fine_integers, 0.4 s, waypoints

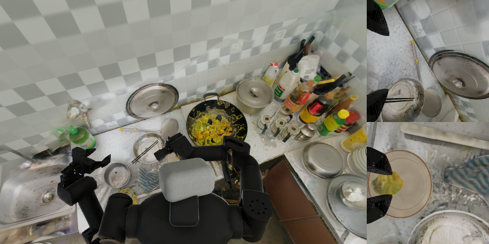R 394 31 116, 8 -4 -100, 84 55 5, 35. L 372 449 233, 76 -30 -58, -36 -93 1, 92. Camera -44 3 1290, 50 0 -87, 0 -100 0
39360,3134,11556,14580,26841,66,3476,37202,44868,23281,26027,-4724,13435,9240

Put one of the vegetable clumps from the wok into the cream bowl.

39402,3099,10105,14558,26847,74,3338,37202,44868,23281,26027,-4724,13435,9240
